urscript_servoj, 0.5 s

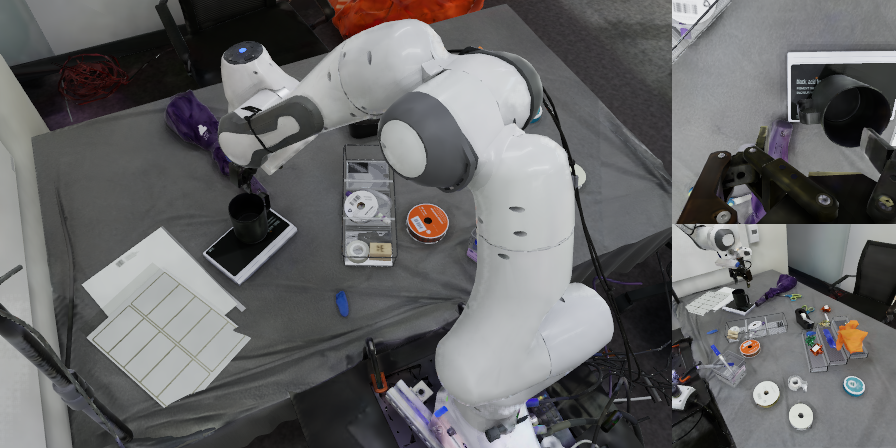R joints 0 26 19 -110 -12 135 0, 594 198 171, 0 0 -100, -41 91 0, 88. Camera -154 346 1123, 51 -22 -83, -39 -92 0
servoj([0.0066, 0.4622, 0.3339, -1.9241, -0.2012, 2.3648, 0.0039])
rq_move(0)

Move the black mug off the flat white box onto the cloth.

servoj([0.0161, 0.5424, 0.3318, -1.8826, -0.2367, 2.3938, -0.0178])
